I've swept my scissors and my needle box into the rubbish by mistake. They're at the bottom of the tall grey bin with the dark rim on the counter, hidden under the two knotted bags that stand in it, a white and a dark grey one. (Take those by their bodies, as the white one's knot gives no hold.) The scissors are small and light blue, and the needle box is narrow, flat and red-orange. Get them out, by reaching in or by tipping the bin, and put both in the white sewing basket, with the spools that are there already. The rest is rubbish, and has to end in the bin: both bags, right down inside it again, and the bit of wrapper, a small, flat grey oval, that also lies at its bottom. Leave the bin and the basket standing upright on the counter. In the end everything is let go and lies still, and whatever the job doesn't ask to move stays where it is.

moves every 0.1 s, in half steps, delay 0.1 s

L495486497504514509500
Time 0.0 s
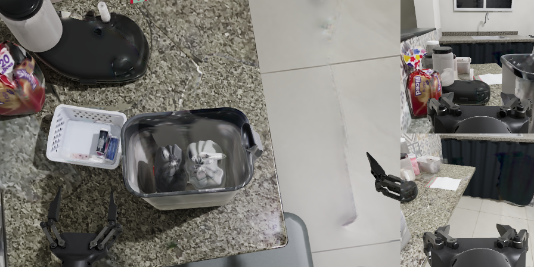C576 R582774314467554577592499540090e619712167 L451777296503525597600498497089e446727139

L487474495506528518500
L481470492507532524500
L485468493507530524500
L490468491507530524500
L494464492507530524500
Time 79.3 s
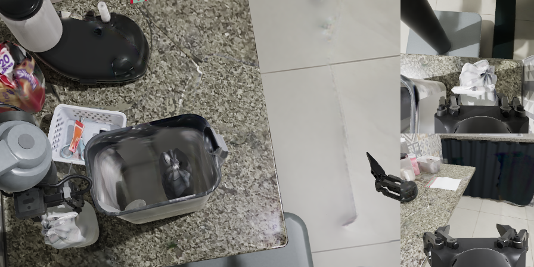C576 R582774314467554577592499540090e619712167 L437790283504598478403499478060e381665247

L503418503
L503394503
L505386505506500499490
L505386503508500500490
L510388500512502503490
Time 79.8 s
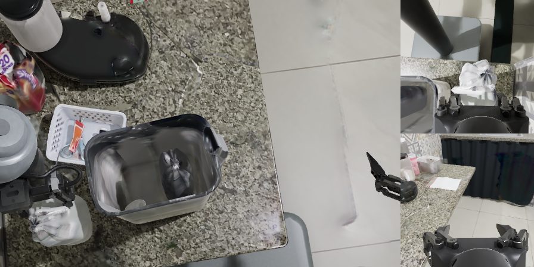C576 R582774314467554577592499540090e619712167 L438767283504598479403499477060e381657236

L514388503516502504490e517446436
L516386502518500504490e521440433
L510386500519500506490
L512388501519502504490
L514388501519502504490e535446428
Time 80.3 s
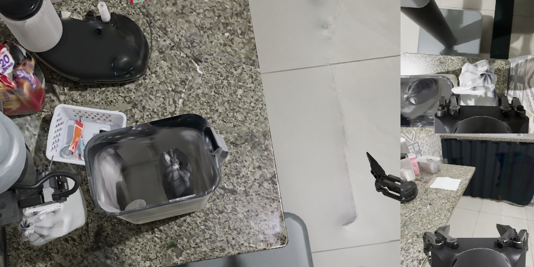C576 R582774314467554577592499540090e619712167 L441739282502600491403500477060e385646220

L514386503519502504490e545438428
L510386502518500504490
L503430507512498503490
L500474508506500501490
hold
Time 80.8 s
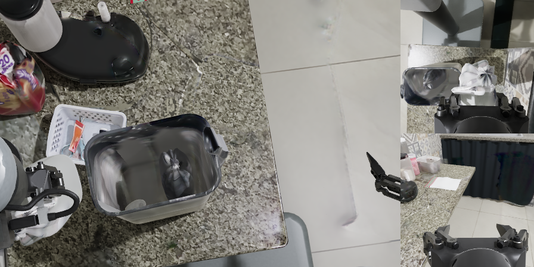C576 R582774314467554577592499540090e619712167 L444716282499600504403500477060e392635207

hold
L523496516496500499490
L549494530492500498490
L559494536490502498490
L557494538490502498490
L559496538490502498490
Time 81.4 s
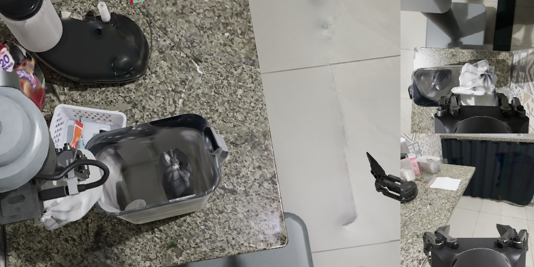C576 R582774314467554577592499540090e619712167 L454715288500600497402500478060e401626219

L559498538491502496490
L555510537489502495490
L553522537486502497490
L544540531488500497490e517510586
L535552526493500496490e501524578
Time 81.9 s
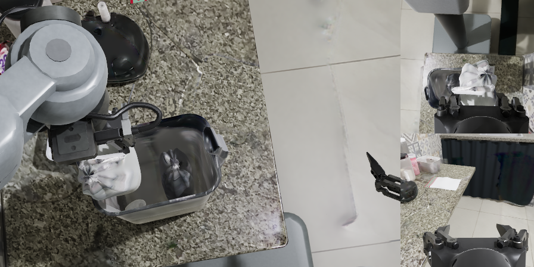C576 R582774314467554577592499540090e619712167 L468720297502599487402499479060e412620238

L523560516495500497490
L514564509
L505568503496502499490
L500570498494502499490e480544553
L498570498e473550553
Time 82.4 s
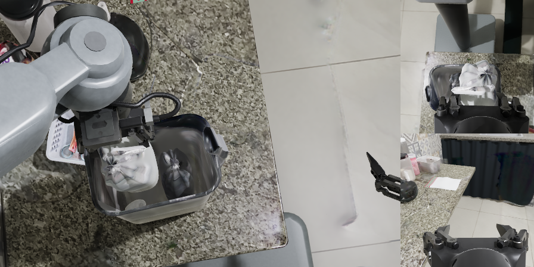C576 R582774314467554577592499540090e619712167 L471735301504599484402500480059e412625251

L503568497494500499490
L503568497
L500570500
L498570498496500499490e488546542
L499570494494500499490e488550544
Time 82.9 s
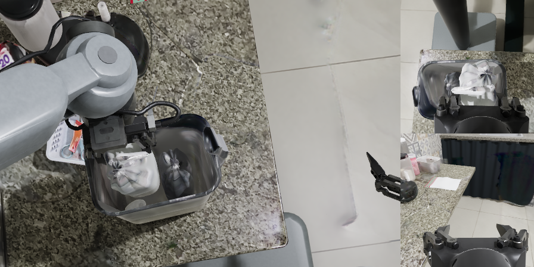C576 R582774314467554577592499540090e619712167 L470752302504598482402500480059e409635263

L503568497
L504566501
L500568500
L500570498496500501490
L500542498
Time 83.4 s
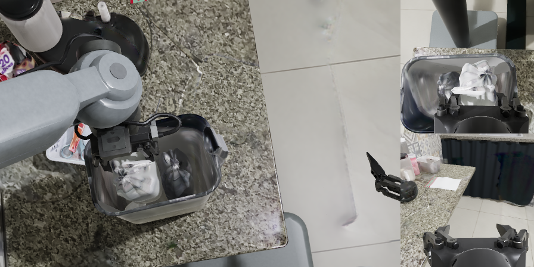C576 R582774314467554577592499540090e619712167 L470770301504598480402500480059e408645272

L500536500e498528518
L501540504e496530518
L502542498
L502522500
L500518500
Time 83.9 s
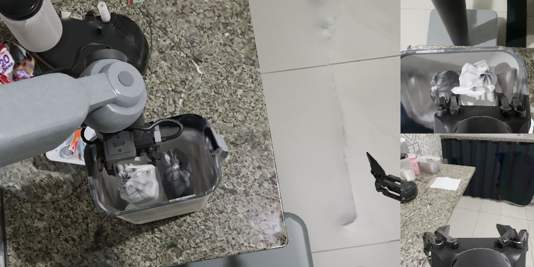C576 R582774314467554577592499540090e619712167 L470780302504598479402500480059e409652278

L500520500
L500522498
L500518500
L500516502
L500516500
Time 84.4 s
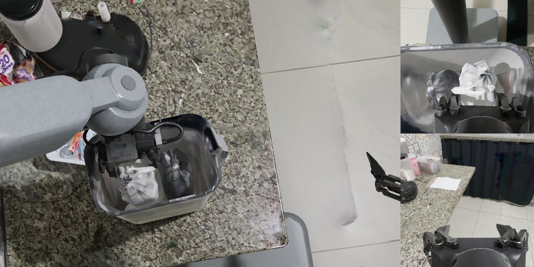C576 R582774314467554577592499540090e619712167 L470785302504598479402500480059e409655280

L500514500
L500514500
L500508500500498500514
L500502498500500500511
L502500500500500500509
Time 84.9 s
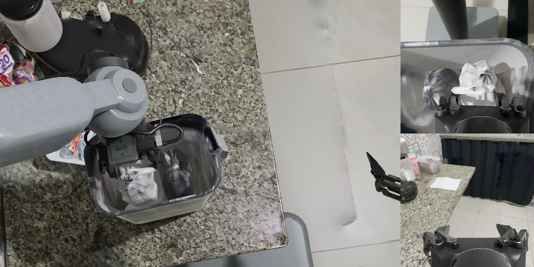C576 R582774314467554577592499540090e619712167 L470788302504598479402500480064e410656281

hold
hold
hold
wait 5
L499470504
L497440512
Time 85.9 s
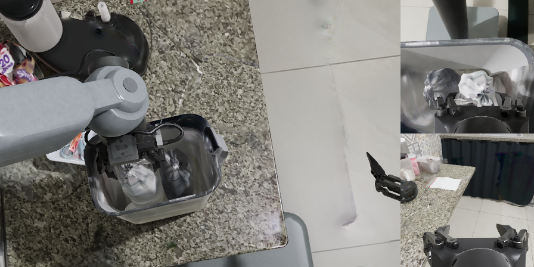C576 R582774314467554577592499540090e619712167 L470787302504598478402499480069e410655281

L495424521
L495422521
L494410527
L495398532
L494392534
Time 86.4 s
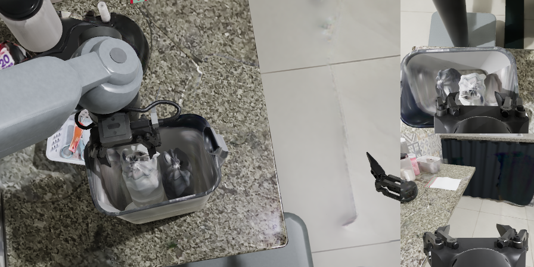C576 R582774314467554577592499540090e619712167 L470767305504597477402499480069e409646273

L494392534e492470463
L494394534e493474468
L497394532
L497436524
L497478514
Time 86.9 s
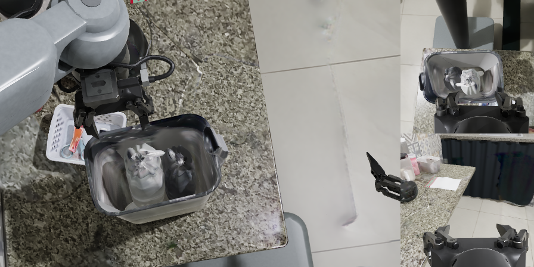C576 R582774314467554577592499540090e619712167 L469741311504597478402500480069e409637265

hold
hold
hold
hold
hold
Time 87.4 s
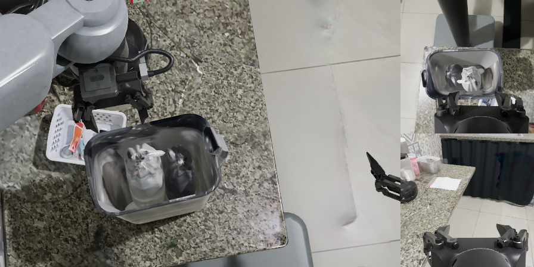C576 R582774314467554577592499540090e619712167 L469740312504598479402500480069e409636265

hold
hold
hold
hold
hold
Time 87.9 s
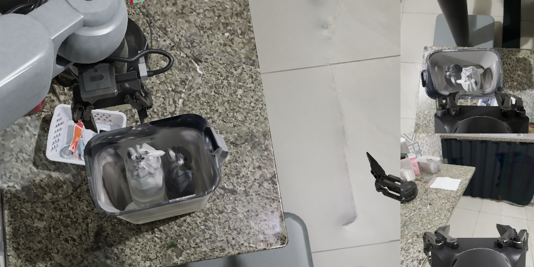C576 R582774314467554577592499540090e619712167 L468740312504598479402500480069e409636264

hold
hold
hold
hold
hold
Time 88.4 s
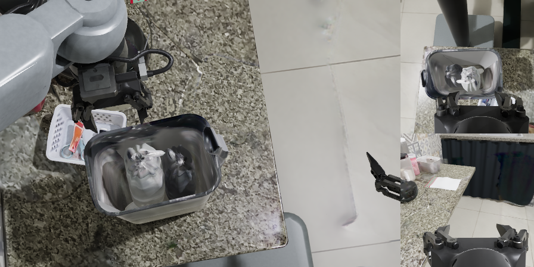C576 R582774314467554577592499540090e619712167 L468740312504598479402500480069e409636264

done
